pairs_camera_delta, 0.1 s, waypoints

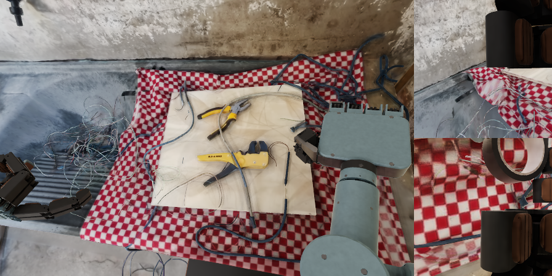R 247 13 446, 21 50 84, -71 67 -22, 44, tips -72 -72 109, -84 -132 118, -56 -133 113, -14 -82 61, 5 -92 53. L -352 67 476, 18 -70 69, 98 7 -18, 147, tips -81 47 121, -118 210 87, -92 222 82, -12 82 61, 8 92 52. Camera 604, -16 -41 -90

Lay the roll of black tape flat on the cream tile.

R: position x=-12 y=-6 z=+0 rotation rx=+0.0 ry=-0.9 rz=-0.6 grip=-17 thumb thumb_x=+0 thumb_y=+0 thumb_z=+0 index index_x=+0 index_y=+0 index_z=+0 middle middle_x=+0 middle_y=+0 middle_z=+0 ring ring_x=+0 ring_y=+0 ring_z=+0 little little_x=+0 little_y=+0 little_z=+0 | L: position x=+1 y=+0 z=+0 rotation rx=+0.0 ry=+0.1 rz=-0.1 middle middle_x=+0 middle_y=+0 middle_z=+0 ring ring_x=+0 ring_y=+0 ring_z=+0 little little_x=+0 little_y=+0 little_z=+0
